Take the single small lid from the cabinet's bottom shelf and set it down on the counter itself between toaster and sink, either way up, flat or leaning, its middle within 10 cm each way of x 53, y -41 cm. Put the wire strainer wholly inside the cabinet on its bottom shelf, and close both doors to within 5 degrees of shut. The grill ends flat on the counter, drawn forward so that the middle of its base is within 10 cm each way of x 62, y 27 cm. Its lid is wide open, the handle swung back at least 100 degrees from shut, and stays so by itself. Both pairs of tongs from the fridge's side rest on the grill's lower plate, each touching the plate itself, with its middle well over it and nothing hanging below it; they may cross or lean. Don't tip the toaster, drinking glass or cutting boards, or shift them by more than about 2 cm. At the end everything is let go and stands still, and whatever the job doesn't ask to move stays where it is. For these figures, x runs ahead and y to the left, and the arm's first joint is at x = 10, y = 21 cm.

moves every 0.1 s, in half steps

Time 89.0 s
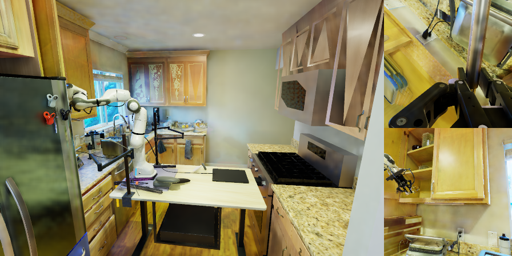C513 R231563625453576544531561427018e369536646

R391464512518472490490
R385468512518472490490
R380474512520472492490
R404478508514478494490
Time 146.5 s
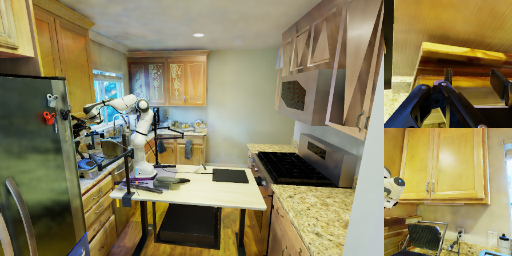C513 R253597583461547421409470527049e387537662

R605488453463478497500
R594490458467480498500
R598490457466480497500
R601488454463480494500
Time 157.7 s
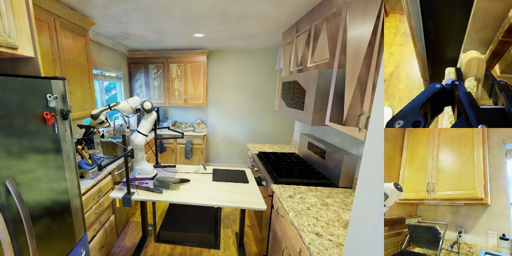C513 R282618584492562422400496507025e396539666

R446562556538502499490
R443558553537502500490
R437558556537502500490
R435558556538500499490
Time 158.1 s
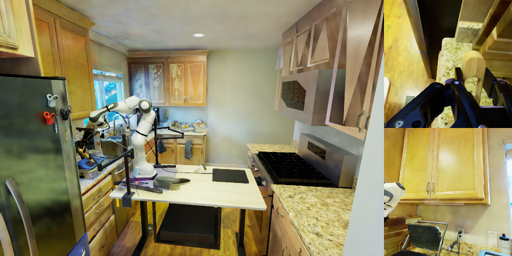C513 R278628595493577436400496506025e392538661

R435556556535500499490
R432554556537500497490
R427554557537500497490
R427552555535500499490
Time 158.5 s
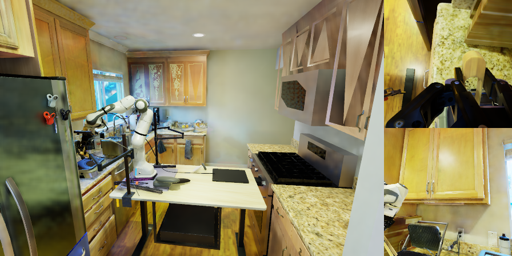C513 R272636606495587452400497505025e385536657

R426552553535498499490
R423554553537498497490
R426550548535498499490
R422550546535498499490
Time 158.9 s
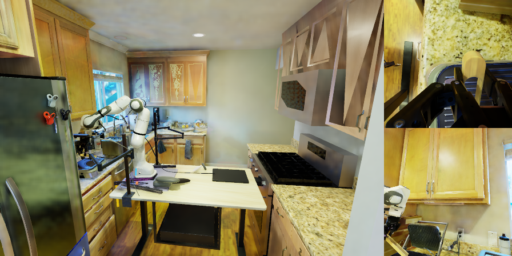C513 R265644617497595470400499504025e376535653

R420552545535496499490
R425546538533496499490
R422552535533496499490
R421558533535496499490
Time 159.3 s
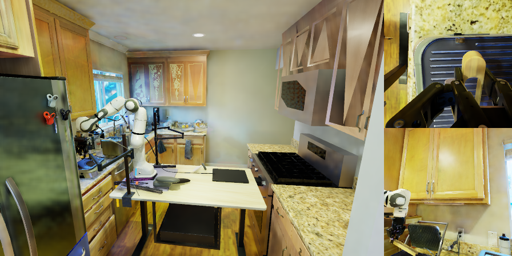C513 R259650625499599486400500504025e368536651

R426552525530496499490
R432566514525496500490
R439572507520496500490
R445574501517496500490
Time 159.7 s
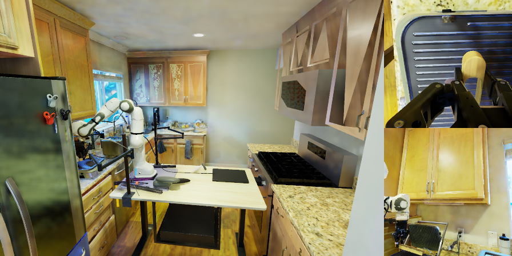C513 R252659632501600504400501503025e356537649

R452568497514496500490
R459548490507496501490
R465540484
R470534481
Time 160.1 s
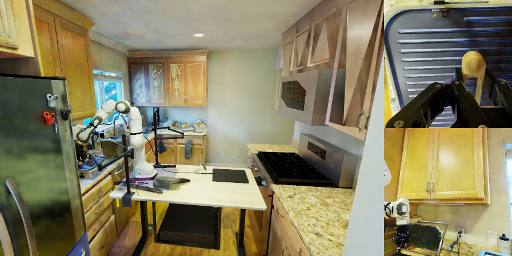C513 R250666633502600510400502504025e349539647

R473534481
R476532481
R476532481
R479530481
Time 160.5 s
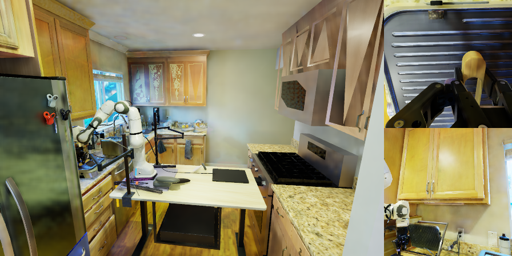C513 R249670633502600510400501504025e347540647

R479530481
R480528480
R482524481
R482520481
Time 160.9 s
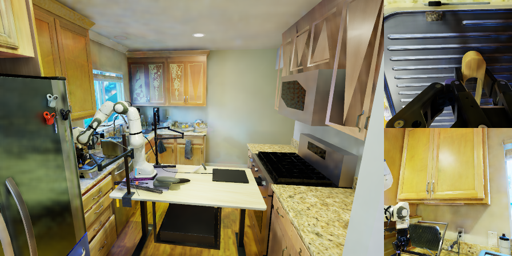C513 R249672633502599510400502504025e345541647

R482516481497496503490
R482512481497496503490
R482510481497496503514
R482510481497496503513
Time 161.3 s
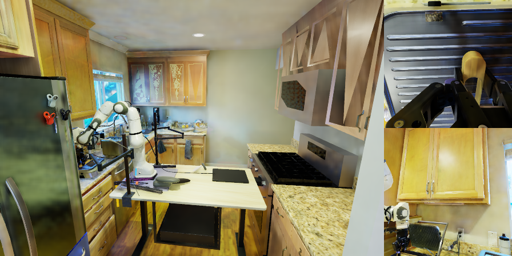C513 R249673633502599510400501504028e345541647

R482510481497496503513
R485510484497496503506
R487508490
R492504494
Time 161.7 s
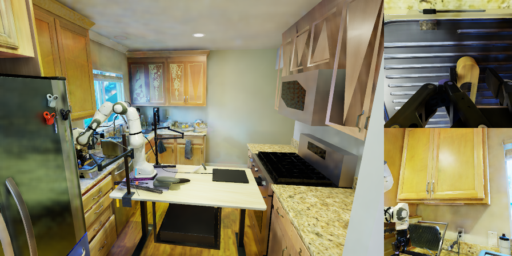C513 R247674631500600509400500502038e343542647

R496500499
hold
hold
hold
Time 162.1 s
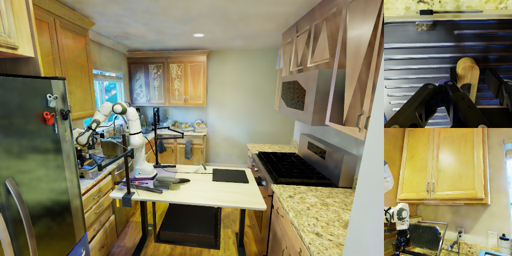C513 R246674631500600509400500502038e342542646

hold
hold
hold
hold
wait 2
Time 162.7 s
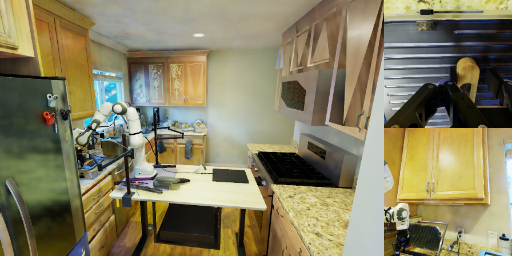C513 R246674631500600509400500502038e342542646

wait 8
R504500501
R504500501
R504502501
hold
hold
hold
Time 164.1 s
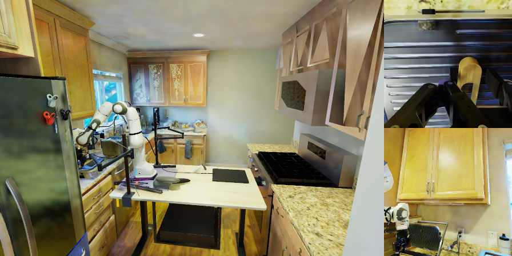C513 R247674631500600509400500502038e343542647

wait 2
R500482500
R503464500
R503448500
R507438501
R526412492496500499500
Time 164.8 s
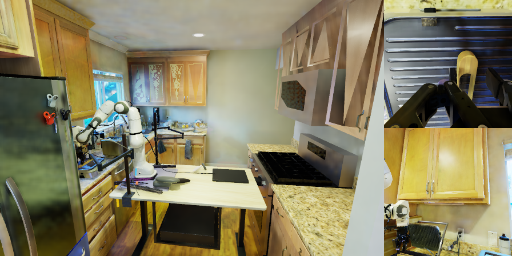C513 R247667631499600508400499502038e348540647

R544388482493500499500
R554368466483500500500
R560356455477500503500
R560356447472498503500
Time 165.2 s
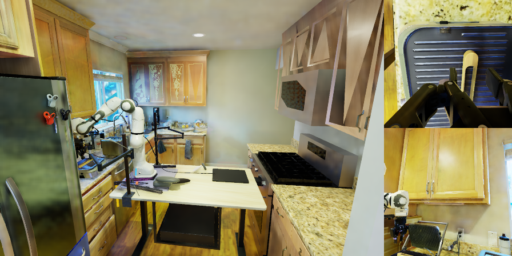C513 R253648625499600498400499502038e362537649

R557360441467498504500
R553366434463498503511
R549370430460500503511
R544372428458500503508
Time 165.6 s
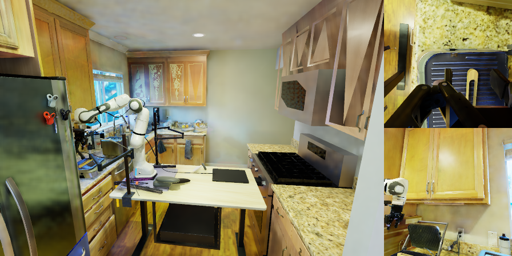C513 R260627615496597478400496502049e377535651

R542370428456500504500
R539368428455498502500
R537366427453498501500
R534364427453498501500
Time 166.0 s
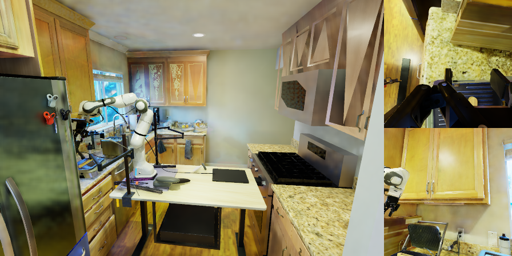C513 R266607604493589455400494503049e389536654

R533364428452500502500
R534364430452500502500
R536364431450500501500
R537364435452498500500
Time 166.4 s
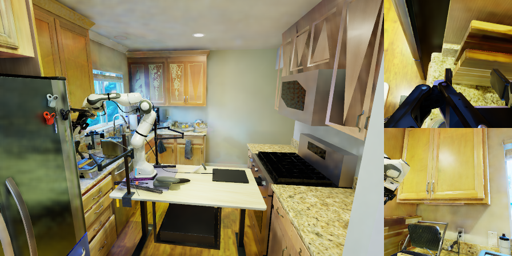C513 R271586592490573433401491505049e397538658

R537364438452498500500
R536364439452498500500
R536364439452498500500
R537364441453498498500
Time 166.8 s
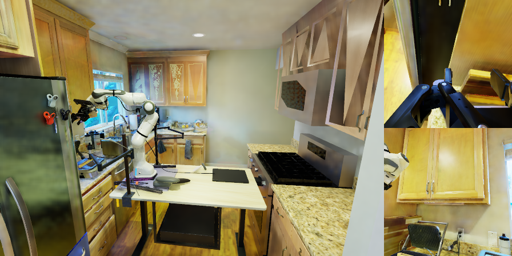C513 R278564583489553416401489507049e403541662

R536364442455498500500
R534362444456500498500
R530362442456500498500
R524364439456502498500
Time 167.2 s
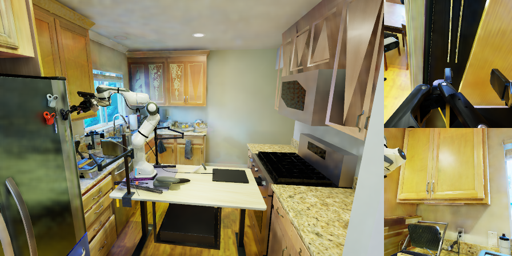C513 R286542574490530405401488507049e407543665

R522368434459502498500
R513386414466504497500
R505402394472502497500
R495440415483502497500
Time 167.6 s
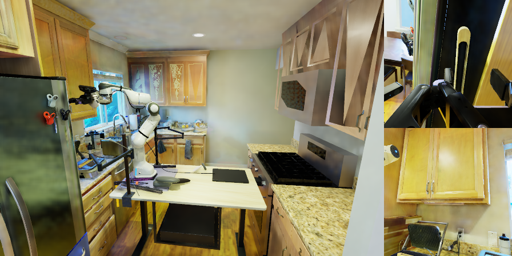C513 R291525563489510401401488509049e408544667

R483472443492502494500
R472490472497502494500
R468496484500504494500
R469498486500502494500
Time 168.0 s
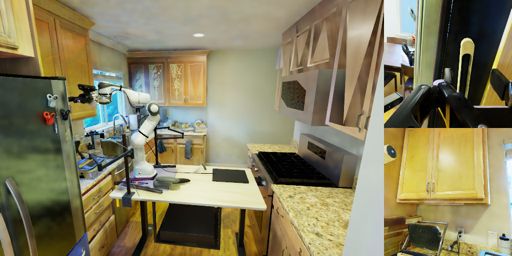C513 R292522559489508401401488510049e407543667

R470498487500502494500
R476498487500502494500
R483498489
R492498494
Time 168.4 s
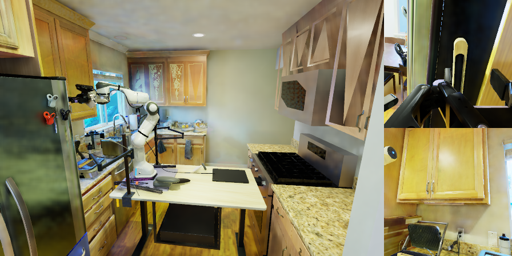C513 R288523557488508401401489511049e405542666

hold
R504496504
R506498506
R506500506
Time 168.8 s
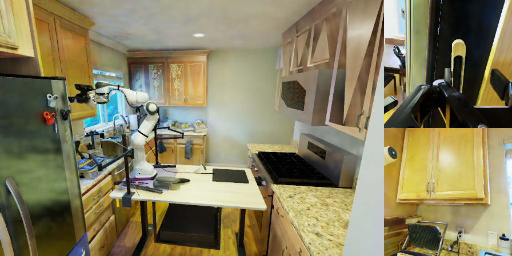C513 R288522557488508401401491511049e404542666

R507502504
R507502504
R507502504
R506504503
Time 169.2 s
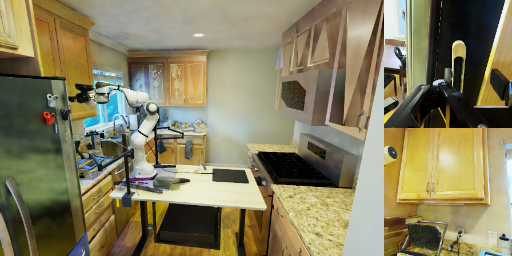C513 R288521557488508401401491511049e404542666

R504506501
R503508503
R501508501
R501506501
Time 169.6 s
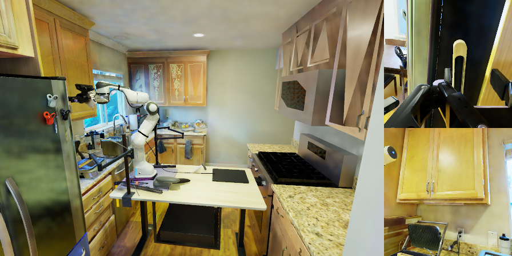C513 R289522558488508401401491511049e404542666

hold
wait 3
R496506470
R495510441
R492514412501500499500
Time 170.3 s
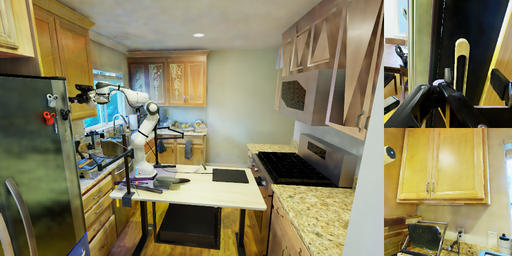C513 R289523555488509401401491511049e404542666

R491512416
R482506411
R475500406
R475492423
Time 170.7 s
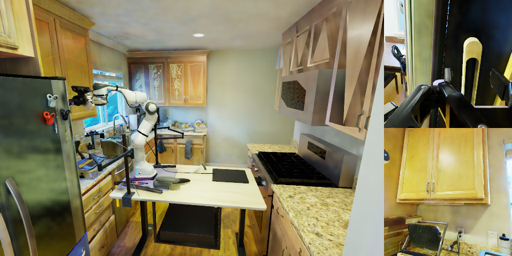C513 R290527543488511401401493511049e401540663

R475492432
R475490440
R478488449
R481488455
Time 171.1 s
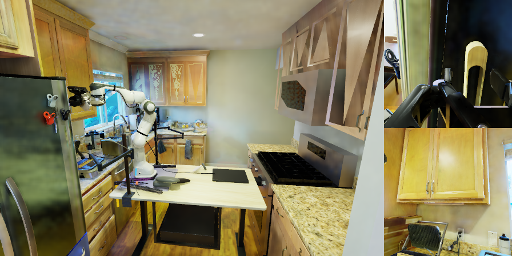C513 R289527537488511401401493511049e397539660

R483488466494500503492
R485486476494500503492
R485486482496500504494
R486488483
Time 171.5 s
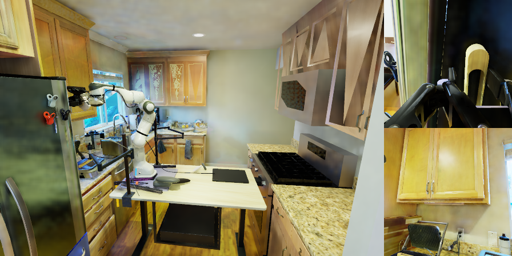C513 R288527535488511401401493511040e396538659

R487488484
R487490484
R489492486
R490494490
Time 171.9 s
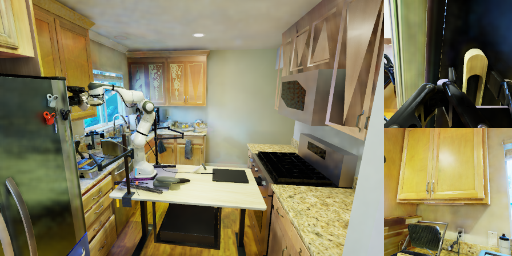C513 R287526533488509401401492511040e395538659

R492496494
R496498499
R499498501500500500494
R501500504500500500494
